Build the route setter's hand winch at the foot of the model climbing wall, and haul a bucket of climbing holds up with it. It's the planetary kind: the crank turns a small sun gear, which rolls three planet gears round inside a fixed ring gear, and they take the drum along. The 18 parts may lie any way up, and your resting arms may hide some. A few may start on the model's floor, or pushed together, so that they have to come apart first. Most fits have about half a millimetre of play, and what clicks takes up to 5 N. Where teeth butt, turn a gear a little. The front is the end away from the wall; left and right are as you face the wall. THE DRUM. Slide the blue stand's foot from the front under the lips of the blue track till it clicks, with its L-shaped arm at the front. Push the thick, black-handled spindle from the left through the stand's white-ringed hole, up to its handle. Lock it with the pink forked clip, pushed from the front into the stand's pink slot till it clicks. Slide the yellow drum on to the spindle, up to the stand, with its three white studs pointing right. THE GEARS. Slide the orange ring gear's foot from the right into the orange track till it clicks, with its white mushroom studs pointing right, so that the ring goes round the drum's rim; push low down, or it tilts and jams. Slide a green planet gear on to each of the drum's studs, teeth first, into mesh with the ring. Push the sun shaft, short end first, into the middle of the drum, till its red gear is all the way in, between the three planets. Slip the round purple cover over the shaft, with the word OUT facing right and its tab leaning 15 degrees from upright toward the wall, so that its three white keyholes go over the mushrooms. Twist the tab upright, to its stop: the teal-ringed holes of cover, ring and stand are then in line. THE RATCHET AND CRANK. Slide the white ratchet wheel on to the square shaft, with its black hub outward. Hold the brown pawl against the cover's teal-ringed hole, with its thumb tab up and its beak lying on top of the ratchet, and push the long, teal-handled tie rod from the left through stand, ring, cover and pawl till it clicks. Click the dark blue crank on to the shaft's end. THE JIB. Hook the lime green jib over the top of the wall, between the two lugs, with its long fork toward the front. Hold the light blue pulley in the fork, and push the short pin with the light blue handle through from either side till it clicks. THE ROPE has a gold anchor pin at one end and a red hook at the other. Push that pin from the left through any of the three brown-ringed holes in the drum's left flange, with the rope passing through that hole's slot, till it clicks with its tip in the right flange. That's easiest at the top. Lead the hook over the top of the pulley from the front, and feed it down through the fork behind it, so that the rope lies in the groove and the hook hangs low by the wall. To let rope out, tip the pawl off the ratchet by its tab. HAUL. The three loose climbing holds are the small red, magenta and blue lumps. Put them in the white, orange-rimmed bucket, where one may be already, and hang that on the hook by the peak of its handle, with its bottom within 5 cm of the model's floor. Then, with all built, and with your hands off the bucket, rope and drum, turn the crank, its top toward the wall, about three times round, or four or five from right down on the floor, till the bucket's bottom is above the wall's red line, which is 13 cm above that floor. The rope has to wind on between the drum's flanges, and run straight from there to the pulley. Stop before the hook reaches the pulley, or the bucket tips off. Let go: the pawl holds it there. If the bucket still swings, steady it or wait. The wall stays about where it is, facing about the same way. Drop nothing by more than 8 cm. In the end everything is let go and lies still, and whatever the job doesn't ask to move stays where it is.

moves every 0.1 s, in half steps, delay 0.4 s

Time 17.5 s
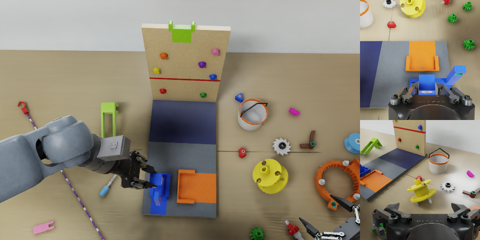C563 R589693290455558568584501554103e609639149 L490702306551586497495499400032e379613257

hold
hold
hold
hold
L500500500
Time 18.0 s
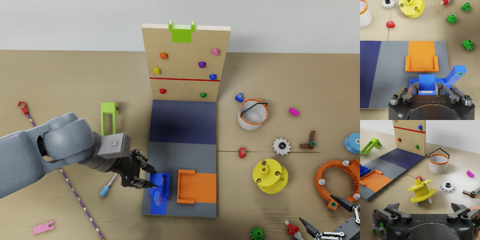C563 R589693290455558568584501554103e609639149 L490702306551586495495498400032e380611258

L498498496
L500498502
L499498510
L499498514e509484515
L499498518e509482515
L499498522
